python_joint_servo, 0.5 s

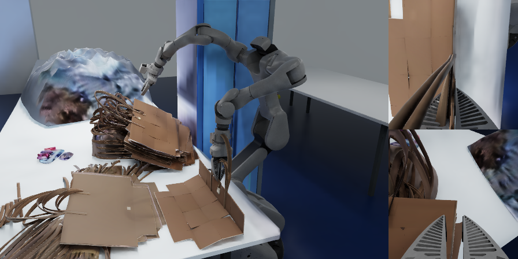R joints 53 24 127 -103 -170 -14 26, 556 -579 361, 35 -48 -81, -25 -88 41, 33. L joints -54 77 151 -125 -11 42 -51, 412 371 152, 9 7 -99, -100 0 -9, 8. Camera 1016 1682 920, -32 -88 -34, -94 35 0
right.servo_j([0.933, 0.424, 2.212, -1.798, -2.974, -0.245, 0.460])
right.gripper.move(0.033)
left.servo_j([-0.945, 1.351, 2.642, -2.176, -0.186, 0.738, -0.897])
left.gripper.move(0.008)

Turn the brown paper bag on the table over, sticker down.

right.gripper.move(0.035)
left.servo_j([-0.937, 1.361, 2.788, -2.251, -0.181, 0.797, -0.798])
left.gripper.move(0.000)
